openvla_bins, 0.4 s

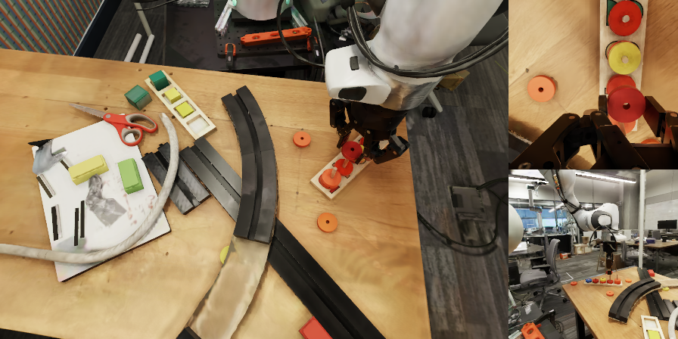R 176 -35 529, 0 43 90, 66 67 -33, 36. Camera 535, 0 -45 -89

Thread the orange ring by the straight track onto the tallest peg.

128 129 130 128 128 128 0
